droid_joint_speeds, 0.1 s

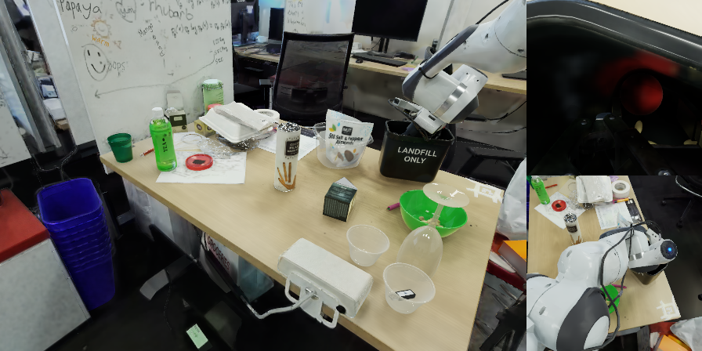R joints -19 64 -20 -77 61 141 140, 659 -395 41, 38 11 -92, -50 -81 -31, 57. Camera 258 521 527, 65 -55 -53, -63 -77 2

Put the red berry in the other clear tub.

[-0.01, 0.00, 0.02, -0.02, 0.03, 0.03, -0.04, 0.65]
